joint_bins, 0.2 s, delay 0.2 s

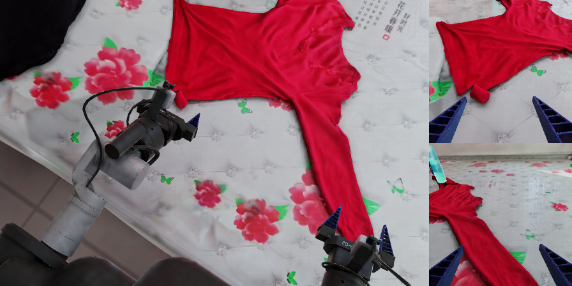R joints 10 -15 9 -108 -10 14 -87, 445 -217 167, 95 14 -27, 14 -99 -1, 103. L joints 1 12 3 -104 12 39 86, 463 291 122, 83 1 -55, 4 -100 5, 93. Camera 143 -14 1185, 25 16 -95, 54 -84 0

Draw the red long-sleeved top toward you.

128 128 128 128 128 128 128 255 82 140 135 193 134 149 124 229
